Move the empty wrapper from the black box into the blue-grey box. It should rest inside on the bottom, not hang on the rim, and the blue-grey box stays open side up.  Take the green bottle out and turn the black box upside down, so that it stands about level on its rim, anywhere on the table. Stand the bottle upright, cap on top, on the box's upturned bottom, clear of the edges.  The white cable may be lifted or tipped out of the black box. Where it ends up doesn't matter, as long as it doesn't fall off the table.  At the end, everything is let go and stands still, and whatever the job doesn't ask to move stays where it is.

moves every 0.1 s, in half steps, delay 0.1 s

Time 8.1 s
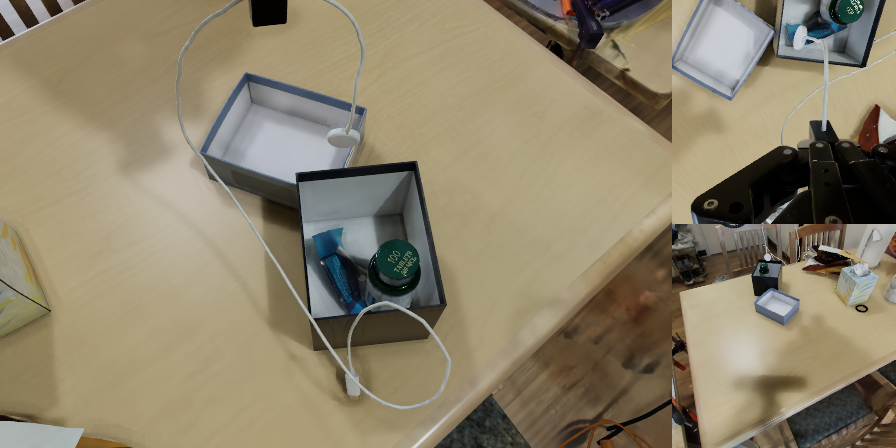C563 R487561320490599491527494404003e567488421

R407518423493478519497
R405516422493478519497
R404520428493478519497
R403524434494480517497
R404534446494480515497
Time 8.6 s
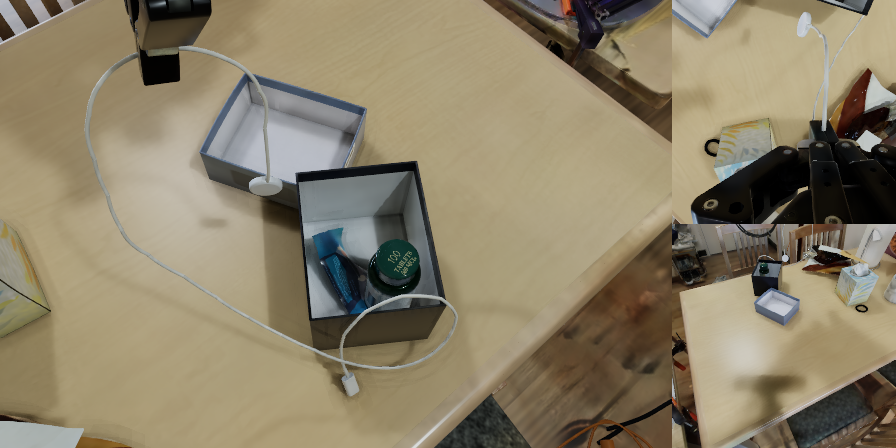C563 R472564310481597484539493408003e562496413

R403542457494482515497
R407550474495484513497
R413556486495488511497
R422560500496490507497
R429560512497492505497
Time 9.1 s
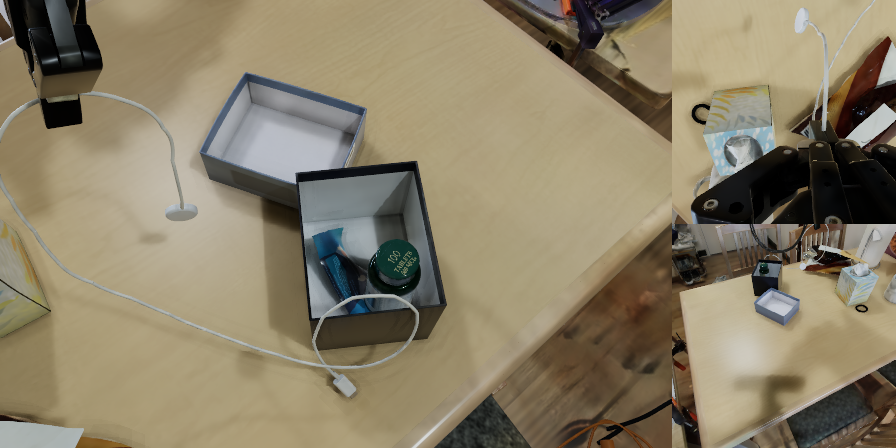C563 R455571308476595479548493412003e555503409

R435562522499494504497
R442566529
R449568533
R451570536
R452570538
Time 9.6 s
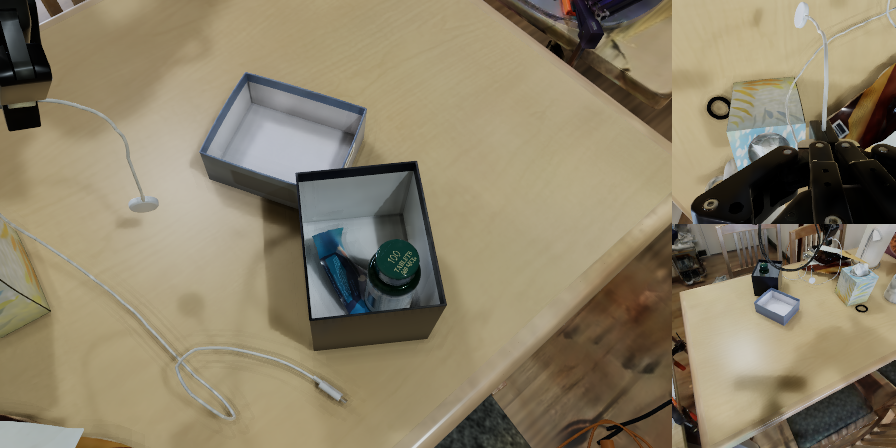C563 R443581316474594478549493413003e549506409

R452570538
R452570540
R450570539
R450570539
R450570539
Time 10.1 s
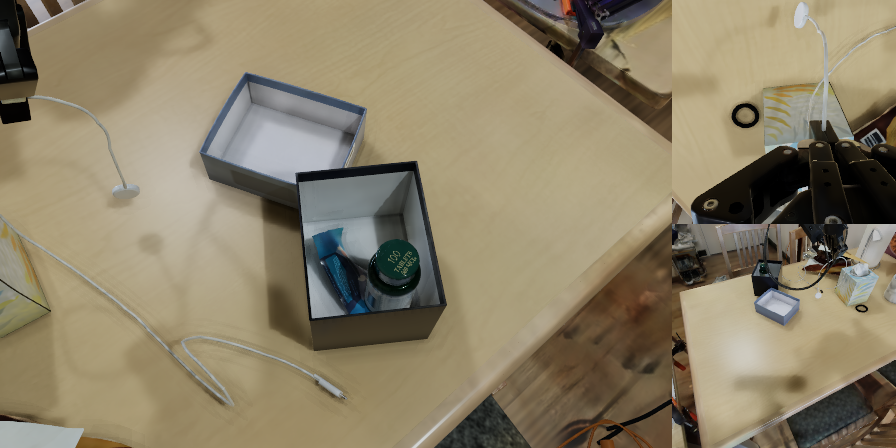C563 R433592326475594478549493413003e544509410

R450570539
R450570539
R450572538
R450574538
R452576538
